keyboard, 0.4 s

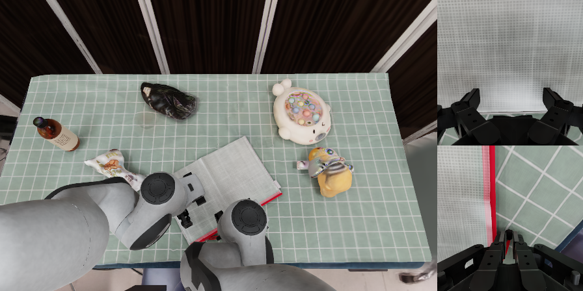R 25 842 21, -11 99 -7, 52 -1 -85, 9. L -120 859 107, 1 100 1, 48 1 -88, 85. Camera 872, 0 94 35, 100 0 0

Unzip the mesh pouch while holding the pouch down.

R> d45 w24 i2 l3 x9 L> x1
